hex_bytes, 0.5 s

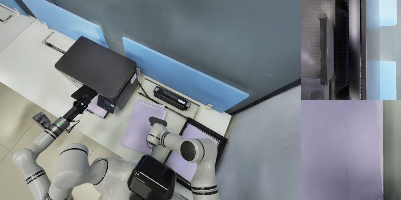R 23 970 70, 0 100 0, 94 0 -34, 9. L -321 707 254, 46 31 83, 15 -95 27, 40. Camera 1003, 0 94 34, 100 0 0

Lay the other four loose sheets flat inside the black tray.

7259944096397DC94DFFF8008008008008008005BE
